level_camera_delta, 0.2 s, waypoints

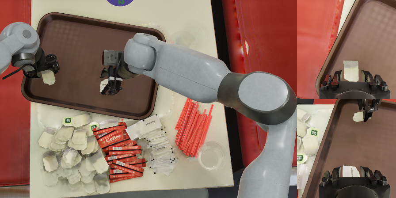R -143 1242 398, -43 90 1, -5 -3 100, 52. L -317 1240 433, -1 100 8, 96 -1 28, 49. Camera 1260, 0 96 27, 100 0 0

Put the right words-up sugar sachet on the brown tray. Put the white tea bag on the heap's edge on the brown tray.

R509492494500500501501 L501483493500501500501
